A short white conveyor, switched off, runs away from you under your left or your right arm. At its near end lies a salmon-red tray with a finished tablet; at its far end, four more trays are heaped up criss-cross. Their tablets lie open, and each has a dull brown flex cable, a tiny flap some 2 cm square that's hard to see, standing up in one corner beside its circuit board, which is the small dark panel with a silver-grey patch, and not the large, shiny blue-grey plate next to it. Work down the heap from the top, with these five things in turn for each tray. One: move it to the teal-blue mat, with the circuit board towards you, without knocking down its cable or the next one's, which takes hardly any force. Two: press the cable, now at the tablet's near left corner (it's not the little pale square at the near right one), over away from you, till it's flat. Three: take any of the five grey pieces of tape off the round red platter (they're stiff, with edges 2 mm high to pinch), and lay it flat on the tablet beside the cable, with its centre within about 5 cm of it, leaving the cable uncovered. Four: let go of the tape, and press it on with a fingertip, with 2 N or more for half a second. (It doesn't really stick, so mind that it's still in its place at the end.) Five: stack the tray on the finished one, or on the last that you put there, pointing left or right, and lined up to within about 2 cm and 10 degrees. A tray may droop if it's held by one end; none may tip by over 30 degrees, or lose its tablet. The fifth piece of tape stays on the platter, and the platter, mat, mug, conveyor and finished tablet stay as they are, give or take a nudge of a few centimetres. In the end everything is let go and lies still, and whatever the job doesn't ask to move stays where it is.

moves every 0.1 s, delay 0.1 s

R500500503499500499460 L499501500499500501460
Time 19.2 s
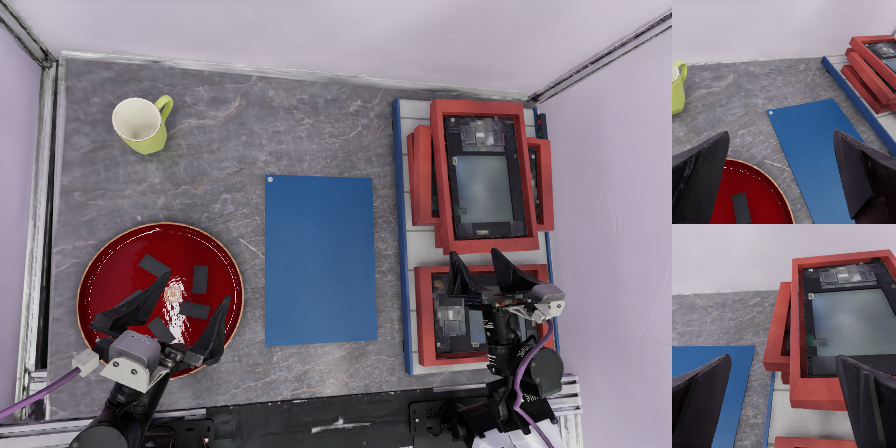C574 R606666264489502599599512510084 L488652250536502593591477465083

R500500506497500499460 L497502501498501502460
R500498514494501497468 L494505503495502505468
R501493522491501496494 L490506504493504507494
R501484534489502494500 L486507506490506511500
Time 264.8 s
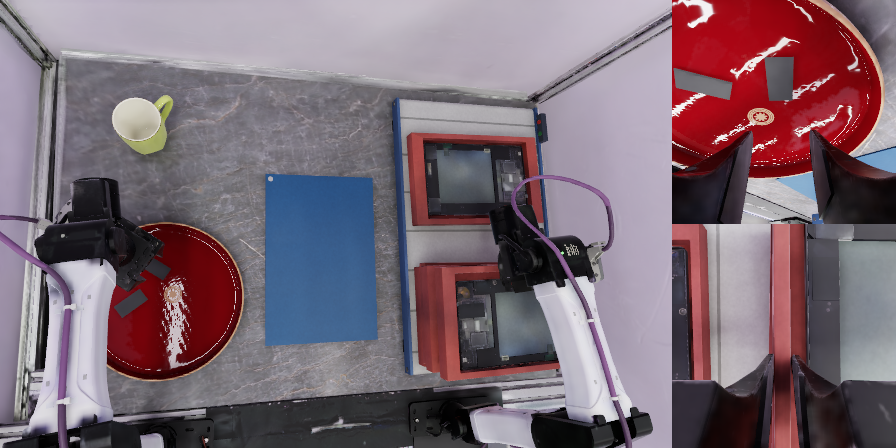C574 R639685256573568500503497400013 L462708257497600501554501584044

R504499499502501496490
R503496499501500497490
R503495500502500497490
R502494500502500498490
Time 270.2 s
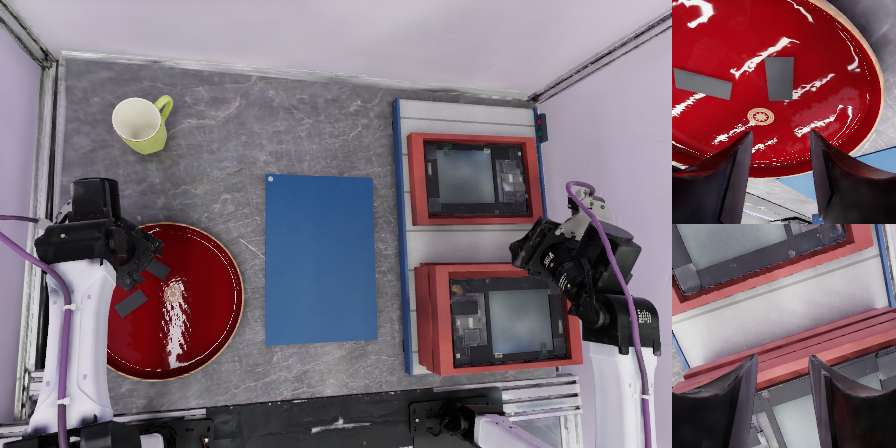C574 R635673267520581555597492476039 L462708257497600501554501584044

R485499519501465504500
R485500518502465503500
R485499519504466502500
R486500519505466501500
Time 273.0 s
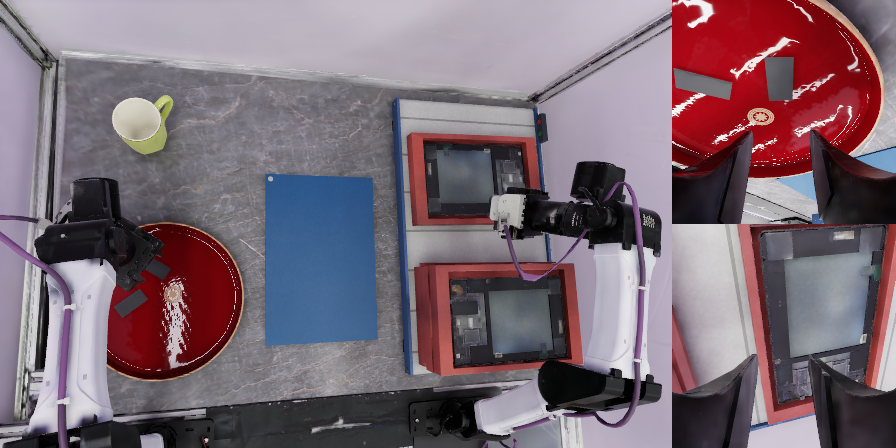C574 R628684286459588523501475597039 L462708257497600501554501584044

R486498503502494510500
R487497504502496510500
R487498505502497510500
R488498504502498509500
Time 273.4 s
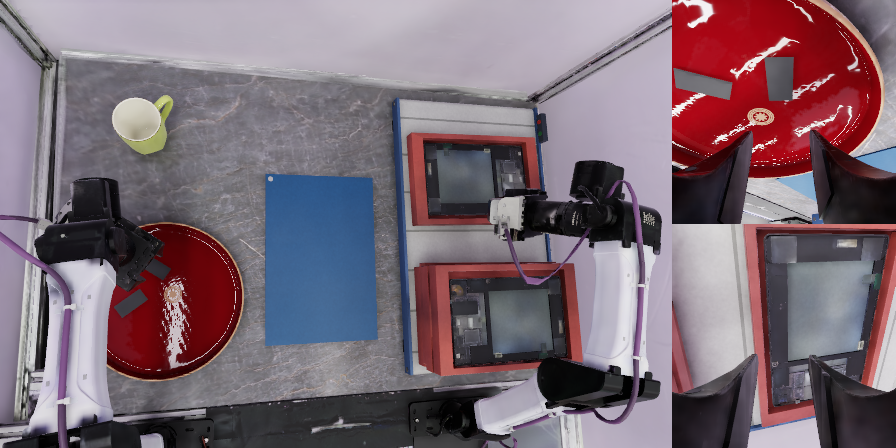C574 R627684286457588521496475597039 L462708257497600501554501584044

R490497504502499508500
R492497503501500506500
R495498502501500504500
R498499501
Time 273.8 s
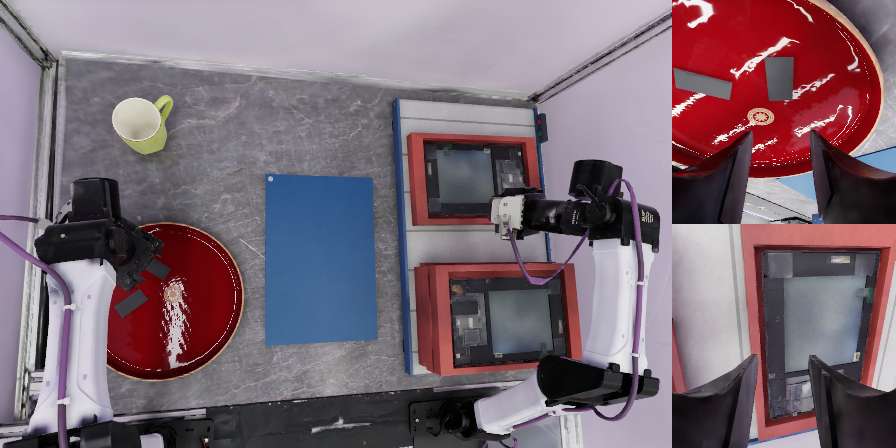C574 R625684287452585521496474597039 L462708257497600501554501584044

hold
hold
hold
hold
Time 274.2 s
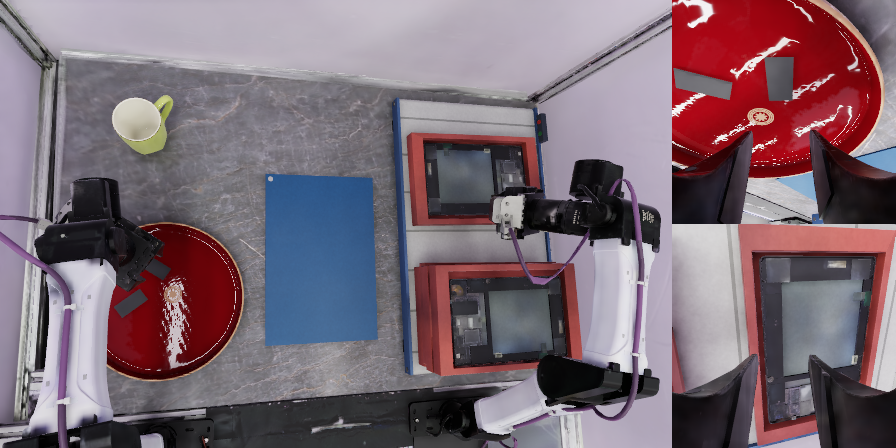C574 R624684287450584521497474596039 L462708257497600501554501584044

hold
R504504499499501499505
R506508498498500499505
R514519496496500499500
R520529494493500498500
R524540493490499498500
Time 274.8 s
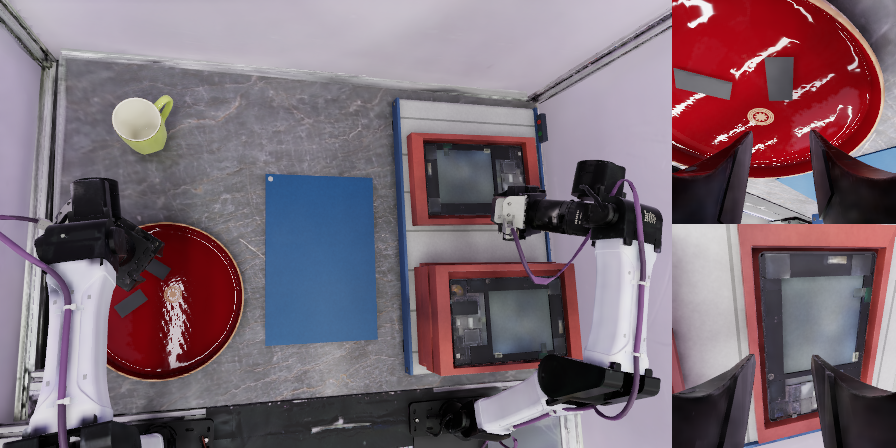C574 R626685287450584521498474597044 L462708257497600501554501584044

R525546492488499498500
R519548492486498498500
R513544491485498498500
R507535490487497498500
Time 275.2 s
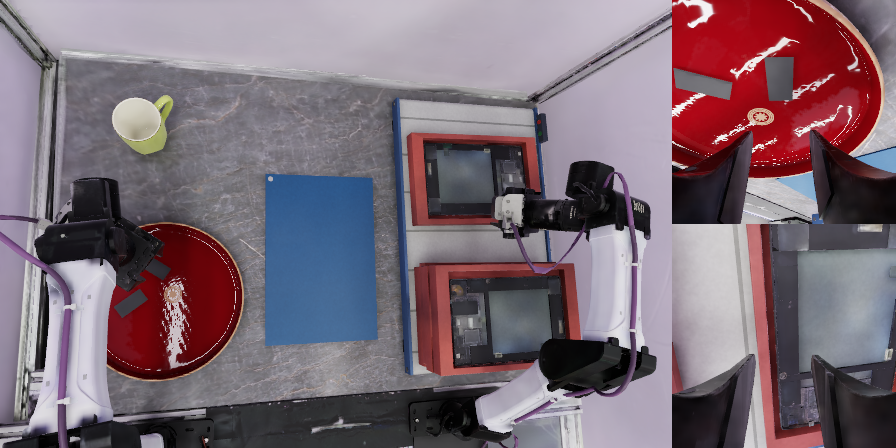C574 R633697287450585514499483599044 L462708257497600501554501584044

R505526492489498498500
R504517494492498497500
R504513495494498497500
R503513494494498497500
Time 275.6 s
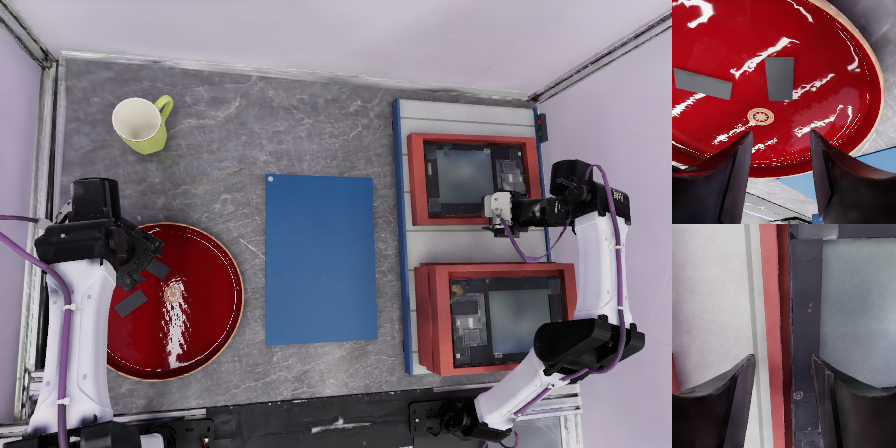C574 R634706286449586505498493600044 L462708257497600501554501584044

R503512493494498497500
R503511494495498497500
R503511494496498497500
R503510494496498497500
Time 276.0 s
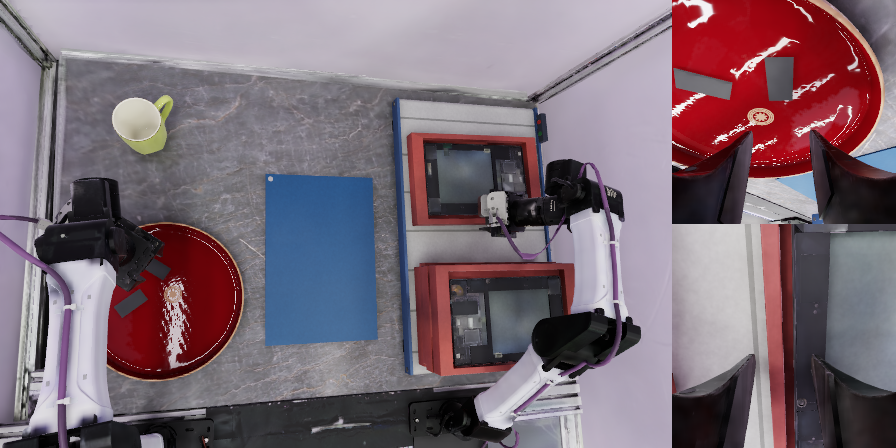C574 R634709285449586503498496600044 L462708257497600501554501584044

R503510494497498497500
R502512494497498497500
R502511494497498497500
R502510494496498497500
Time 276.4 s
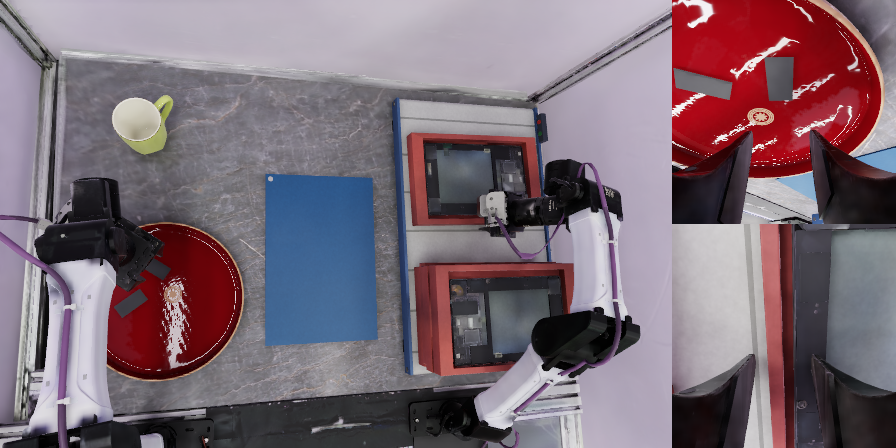C574 R634710286449586503498496600044 L462708257497600501554501584044

R502508494497498497500
R502508494497498498500
R502507494497499498500
R502507494496499498500
R502507494496499498500
R502507494496499498500
R502507494496499498500
R502507494496500498500
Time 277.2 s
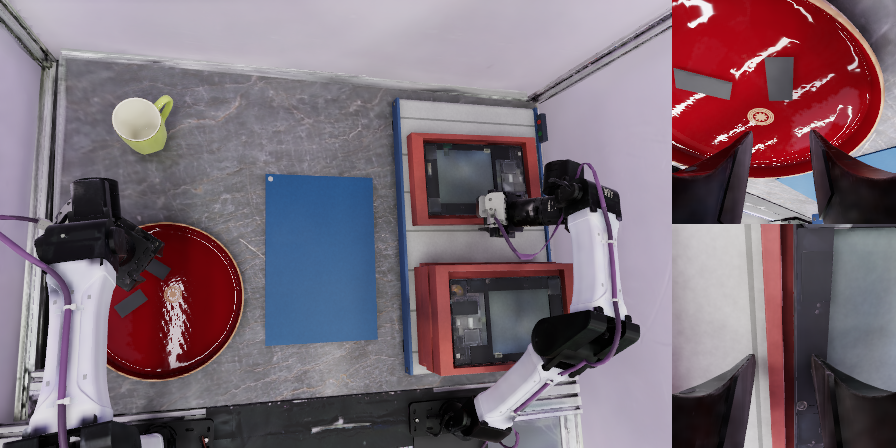C574 R635711286450586502497495600044 L462708257497600501554501584044

R502507494496500498500
R502506494497500499465
R502505494497500499465
R501505491496501499474
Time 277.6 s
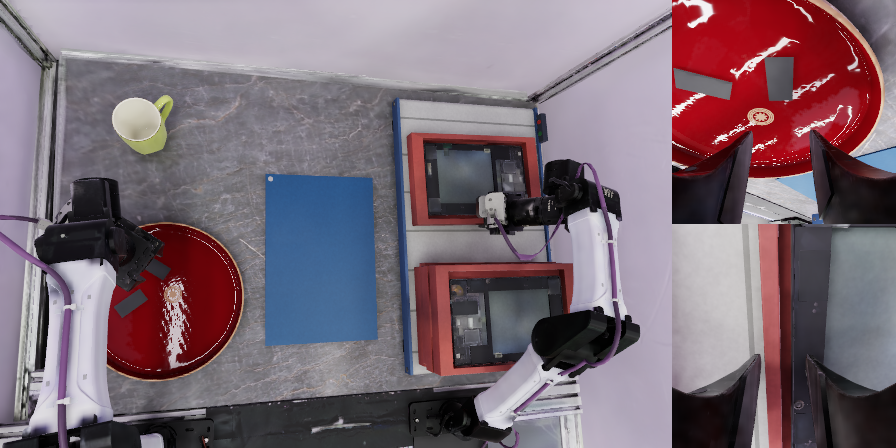C574 R635711285450587502496495600024 L462708257497600501554501584044

R500502495
R499501495
R500500494499501501500
R499503494499501500514
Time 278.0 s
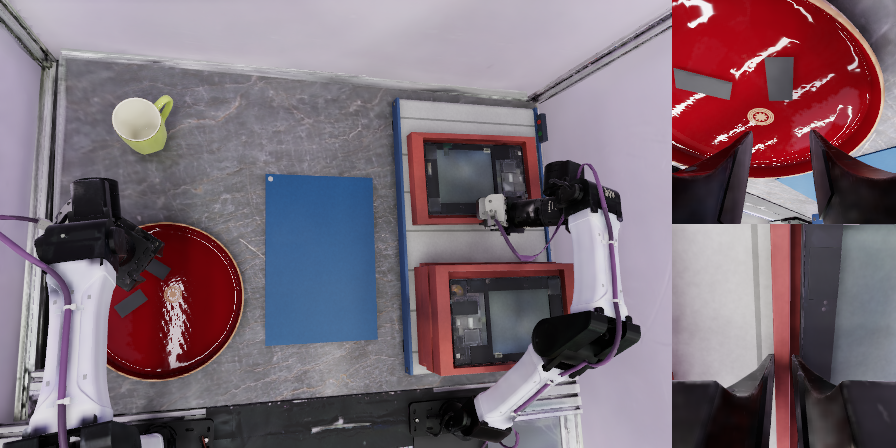C574 R635711285451587501496496600013 L462708257497600501554501584044

R499506494
R498506495
R498501501501501501489
R498502501501501501488
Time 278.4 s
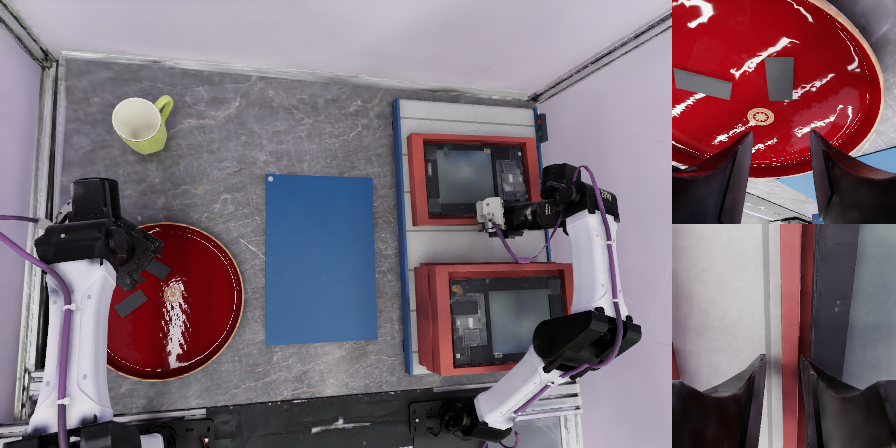C574 R636713283452588500496498600024 L462708257497600501554501584044

R498501501501501501491
R497499497
R497499497
R497499497
R498499497
R498499497
R498499497
R497499497
R498499497
R497499497
R498499497500501502485
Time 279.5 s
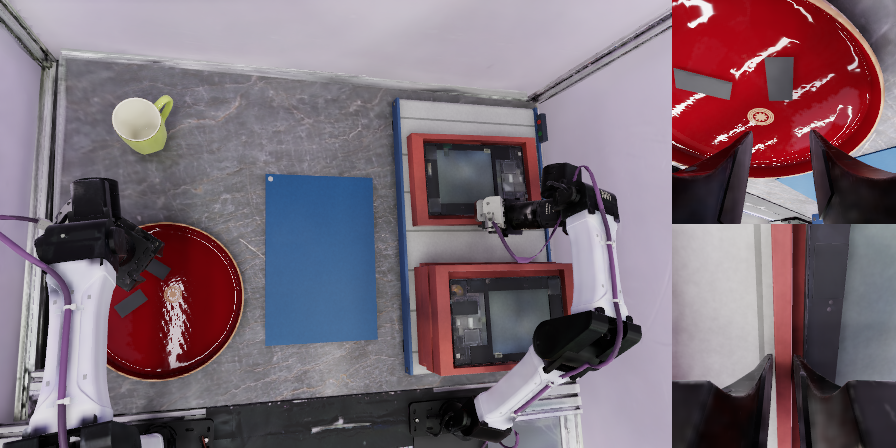C574 R636713284451587501496496600015 L462708257497600501554501584044

R497499497500501502485
R497499496499501502488
R496499496499500501488
R497499496499500501488
R497497498500500501490
R497494500502500502490
R496486507506500502490
R496479512510500502490
R495465516513499502490
R495452521517499502490
R494436521519499502490
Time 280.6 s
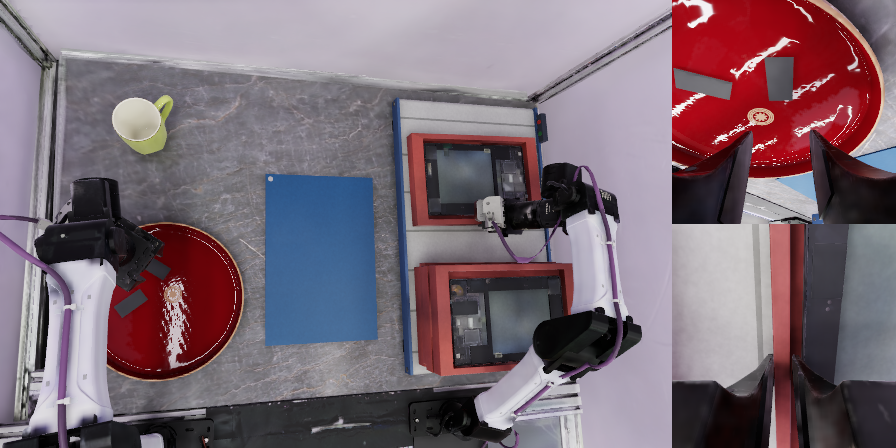C574 R636713284451587501496496600013 L462708257497600501554501584044

R493420521521499502490
R492424522521499502490
R482425520521500503490
R471427516519501504490
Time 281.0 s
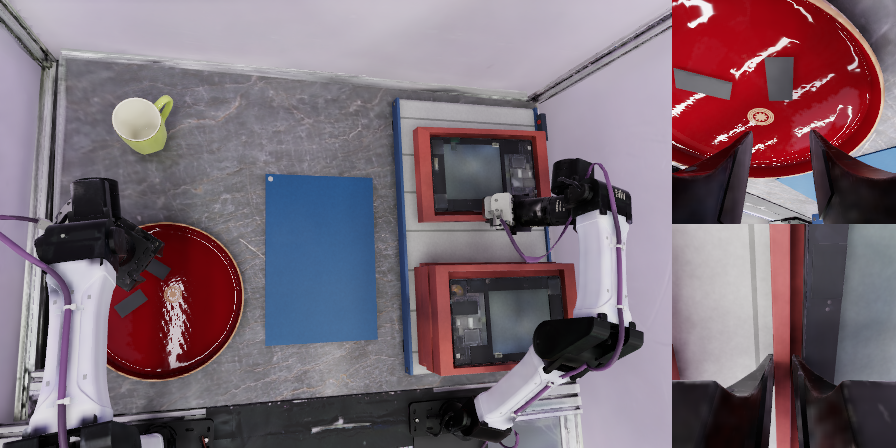C574 R636706286453588504496494600013 L462708257497600501554501584044

R472431515519500504490
R475432517521500504490
R468434519522500504490
R459437520521502505490
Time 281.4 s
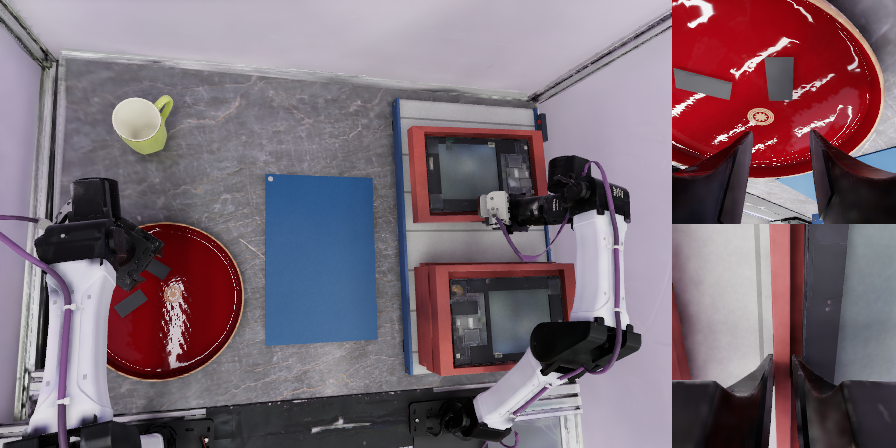C574 R632702285453588502496495600013 L462708257497600501554501584044

R461441520521501505490
R458445520520501506490
R456449520519502507490
R451450521519503507490
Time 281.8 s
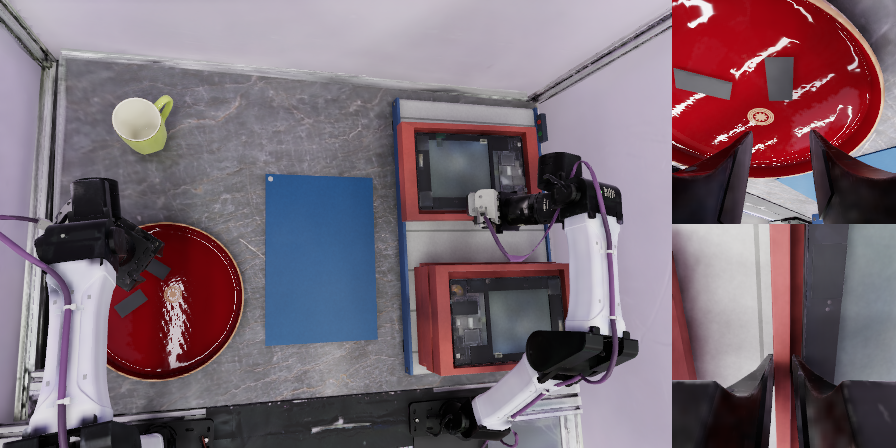C574 R623699285453588503497495600013 L462708257497600501554501584044

R445449521519503508490
R454448521520502508490
R454446522521503508490
R454446522520504509490
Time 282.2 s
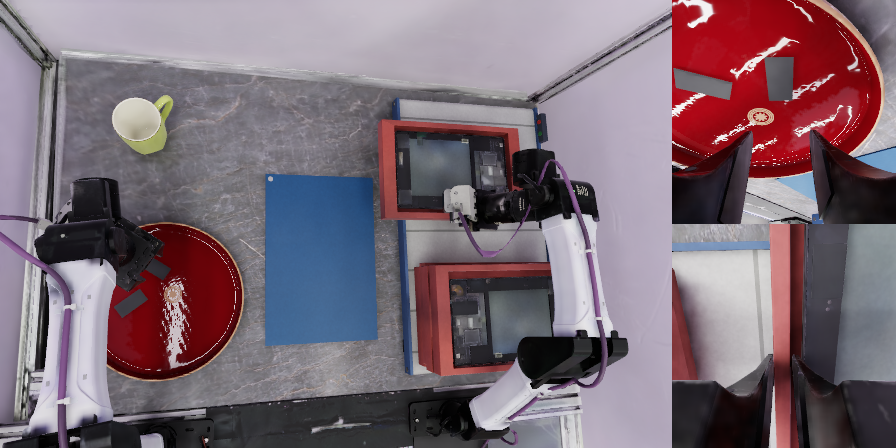C574 R611700285453588502499497600013 L462708257497600501554501584044

R449446522520504509490
R457446522520502509490
R453446520520502509490
R452445520520503509490
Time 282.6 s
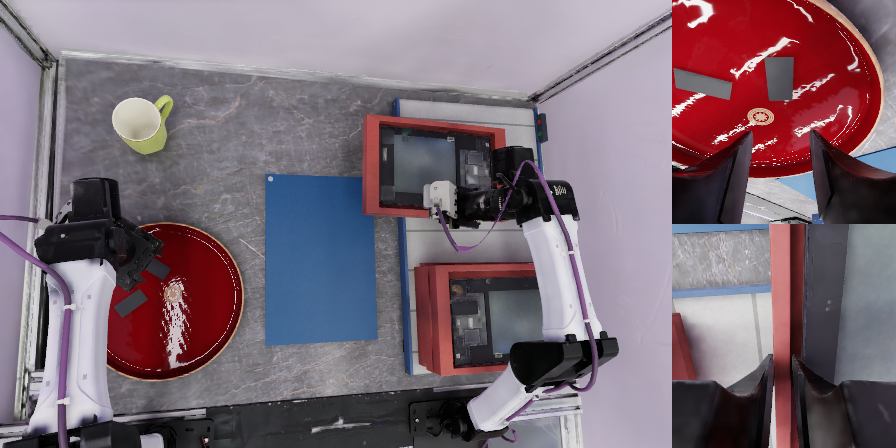C574 R601700285453588503502498600013 L462708257497600501554501584044

R448445521520503510490
R456445521520502510490
R453444521520501510490
R452444521519503510490
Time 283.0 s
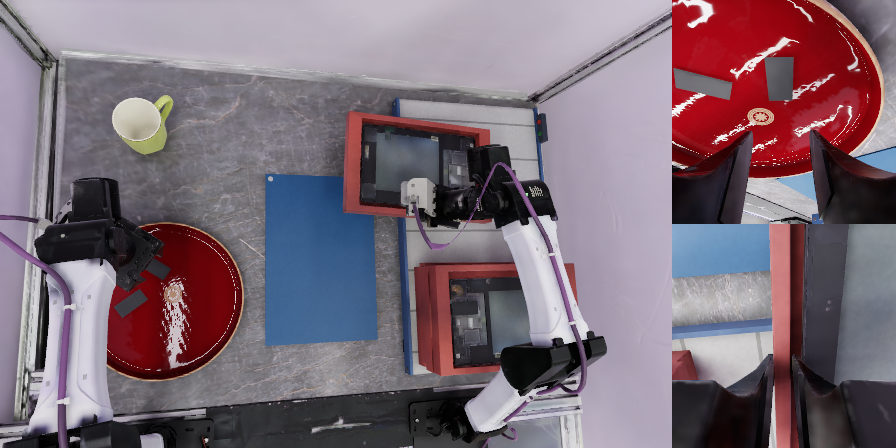C574 R591700285453588504505498600013 L462708257497600501554501584044

R460444522520502510490
R454443524520502511490
R464443526521501511490
R458443528521502512490
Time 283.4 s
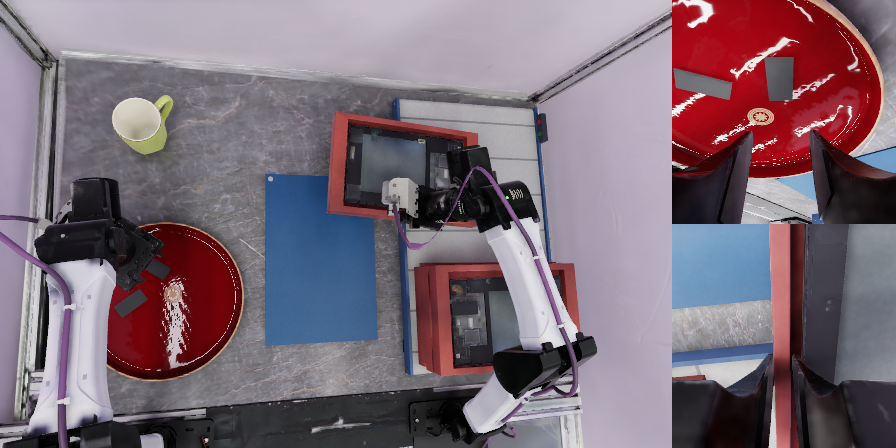C574 R583699284454588504508500600013 L462708257497600501554501584044

R450446528520502512490
R455448526519501511490
R450451526518500512490
R447455524517502512490
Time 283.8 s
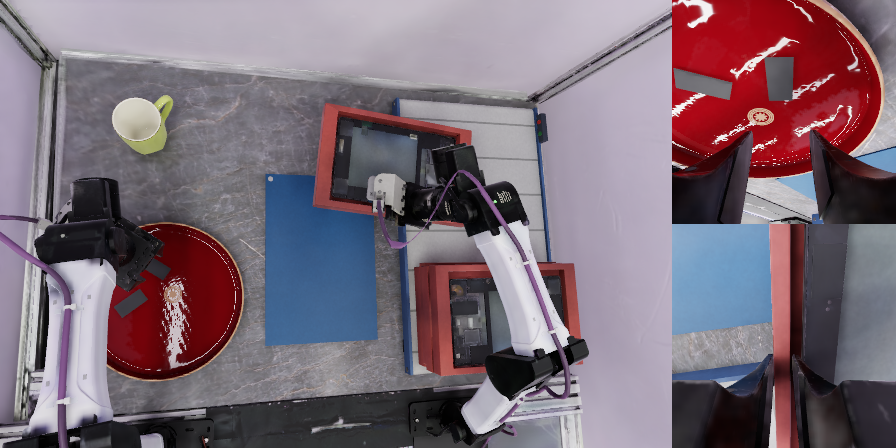C574 R574696285453588507510497599013 L462708257497600501554501584044

R443456524516505512490
R442455523516505512490
R437453522516508514490
R452451523517507514490
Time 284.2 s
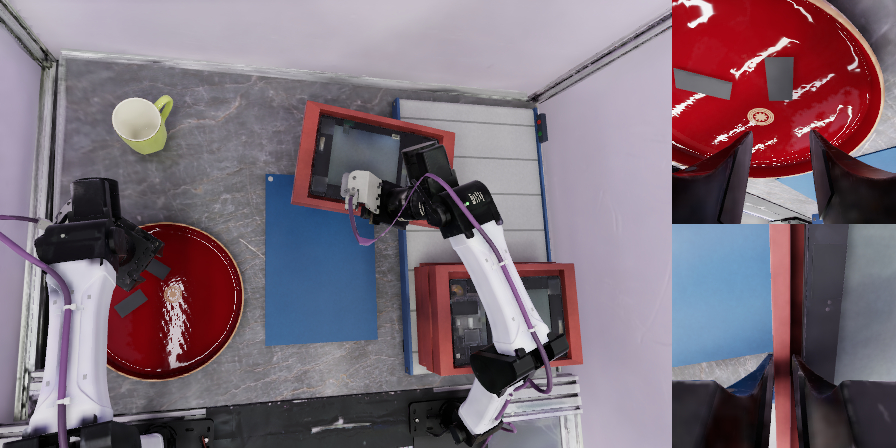C574 R563697284454588508514499599013 L462708257497600501554501584044

R451451522516511514490
R461451523517509514490
R454451521517515515490
R447452517517519516490
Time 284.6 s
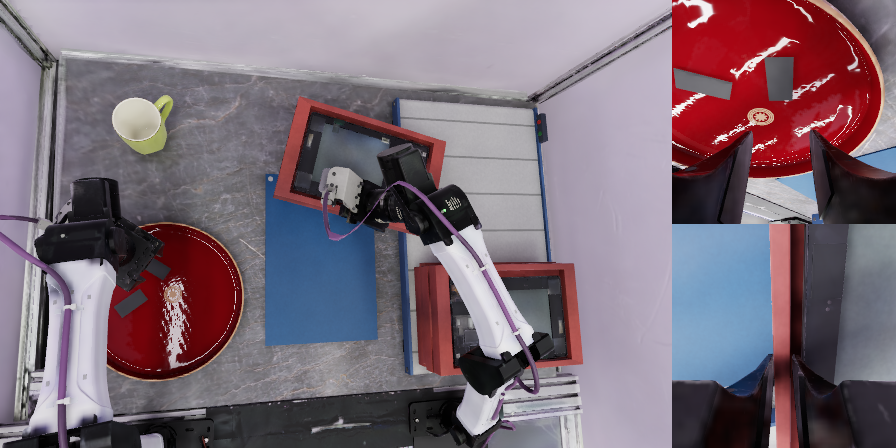C574 R555697284455588512524499597013 L462708257497600501554501584044

R441453512516524516490
R438451508515526516490
R451444513517520517490
R453442516517522517490
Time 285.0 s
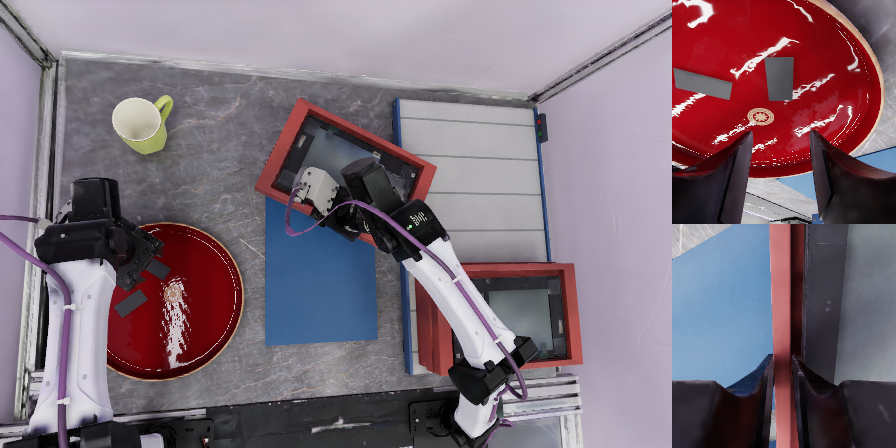C574 R543700280459589520543499590013 L462708257497600501554501584044

R454444517516525517490
R451446514515529516490
R455446516516522516490
R449448513515521517490
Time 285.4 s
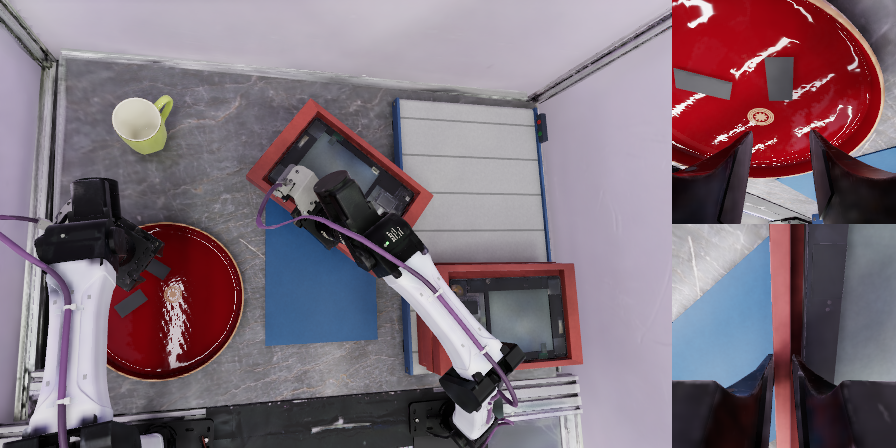C574 R535700278465589530562498579013 L462708257497600501554501584044

R451451511514523517490
R451452510513528516490
R458457500511530514490
R466461491509530512490
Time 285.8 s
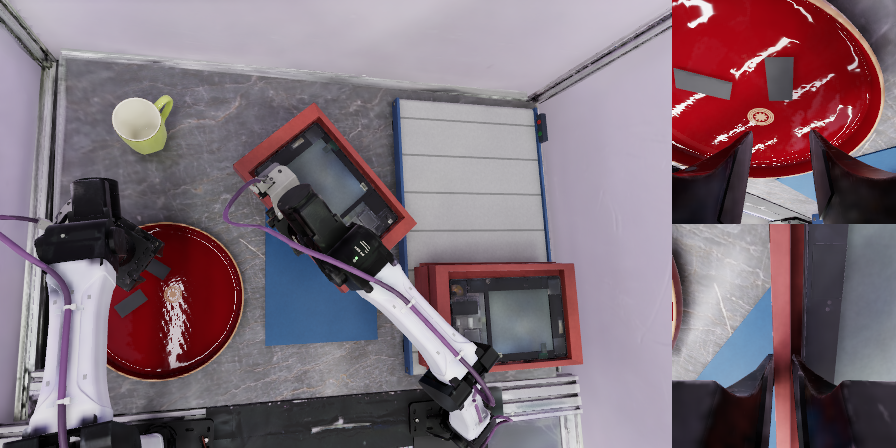C574 R524700277470587539577498564013 L462708257497600501554501584044

R482468482507530510490
R494471479507531509490
R500476482507530509490
R502471484508529510490
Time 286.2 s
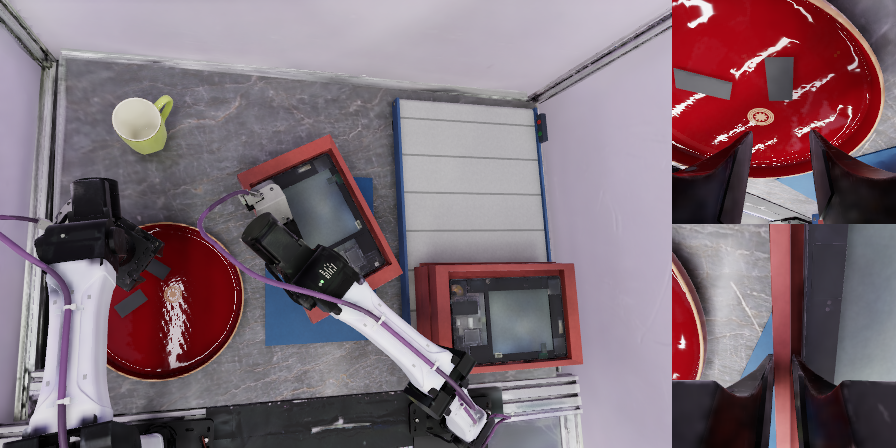C574 R521708266486590541590495543013 L462708257497600501554501584044

R494458499513527514490
R489454510515525515490
R487458519516522515490
R487467523515519514490
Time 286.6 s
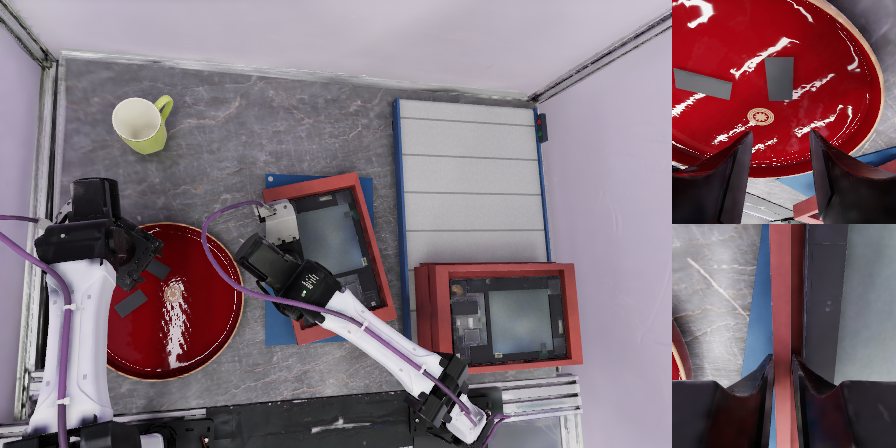C574 R524715260499591541598492521013 L462708257497600501554501584044

R487475523513515512490
R487484522512512510490
R490492519510509507490
R492496516508506506490
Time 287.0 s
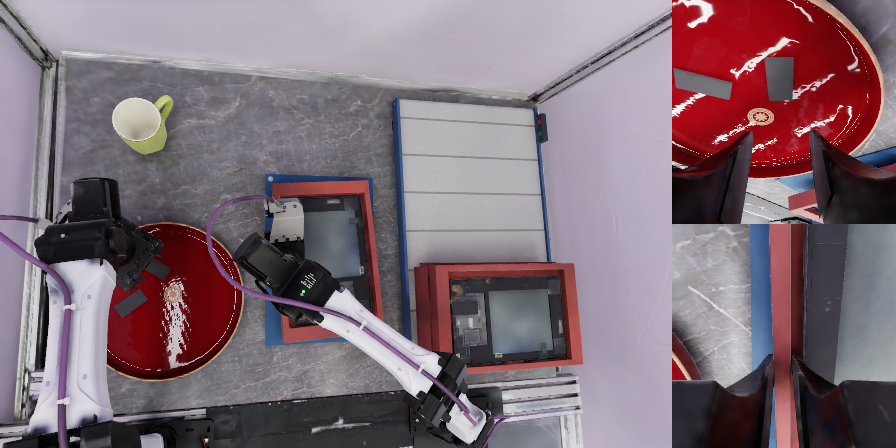C574 R524716262501590545600495507013 L462708257497600501554501584044

R494492514508504505490
R495489512507503505490
R495489510506502504490
R496490509505502504490
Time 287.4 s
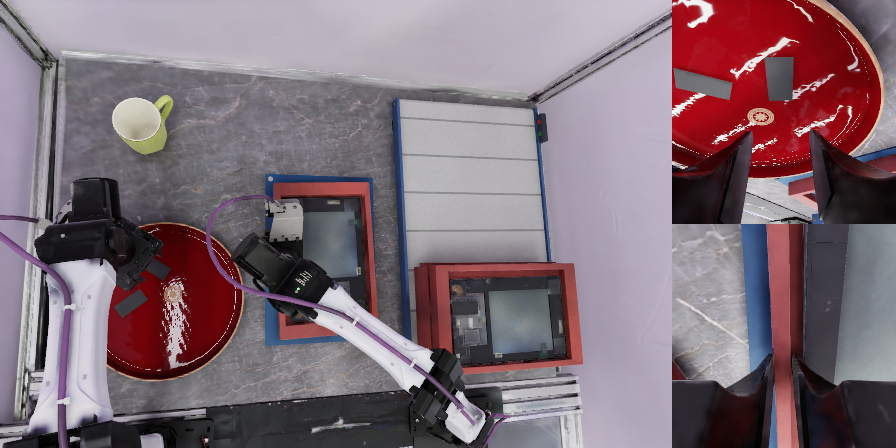C574 R524720263503589545600494504013 L462708257497600501554501584044

R497493509505502503490
R498495508504502503490
R499497508504503502490
R500500507504503501490
R500500507504503501490
R500500507504503501490
R500500507504503501490
R500500507504503501490
R500500507504503501490
R500500507504503501490
R500500507504503501490
R500500507504503501490
R494483507505502505490
R487466507507500509490
R487467507507500509514
R488467507507500508508
R489467509507501508507
R488468508507501509500
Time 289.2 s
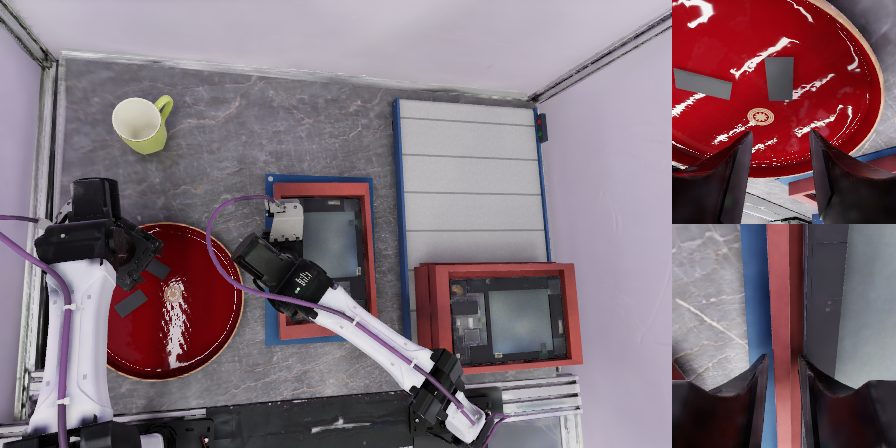C574 R524720263504589545600494504022 L462708257497600501554501584044

R488468508507501509500
R488468508507501509500
R488468508507501509500
R488466508506500509500
